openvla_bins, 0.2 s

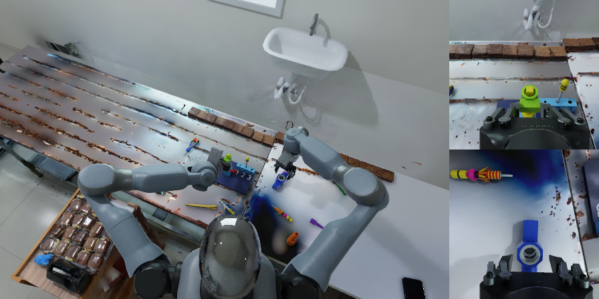R 280 130 1332, -1 56 83, -79 -51 34, 59. L 10 52 1270, 29 -12 95, 90 36 -23, 32. Camera 1229, 2 -56 -83

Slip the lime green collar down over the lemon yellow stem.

128 128 128 128 128 128 147 128 129 129 128 128 128 46
